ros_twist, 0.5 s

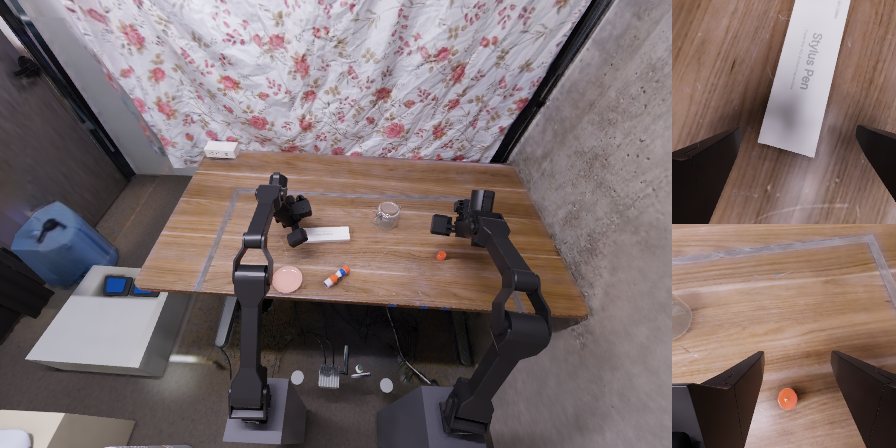R 509 -317 138, 62 -8 -78, -13 -99 0, 49. L 531 196 64, 21 -38 -90, -93 -36 -7, 86. Camera -61 68 856, 62 1 -79, 4 -100 3

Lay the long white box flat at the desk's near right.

right_twist: {linear: {x: 0.000, y: 0.000, z: 0.001}, angular: {x: 0.00, y: 0.00, z: 0.00}}
right_gripper: {position: 0.050}
left_twist: {linear: {x: 0.009, y: -0.018, z: -0.039}, angular: {x: 0.00, y: 0.00, z: 0.00}}
left_gripper: {position: 0.086}
